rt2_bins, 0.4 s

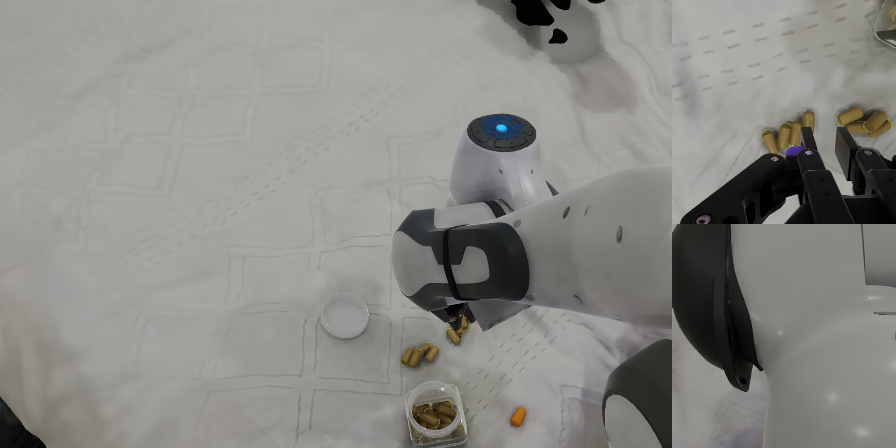R 618 -235 82, -2 0 -100, 13 99 0, 20. Camera 268 243 1011, 49 -37 -79, -61 -80 0

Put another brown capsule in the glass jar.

0 124 128 105 128 128 128 195
